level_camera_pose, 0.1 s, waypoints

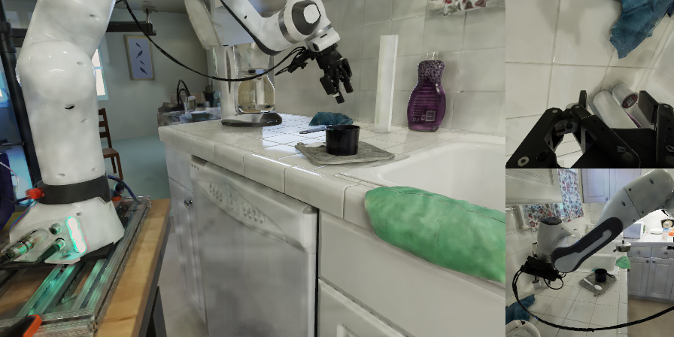R 293 71 1010, 45 89 10, 61 -39 69, 61. Camera 185, -1 29 96, 100 5 0
R573518503545589510561461569061

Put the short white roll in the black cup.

R590524512552586501578453541064
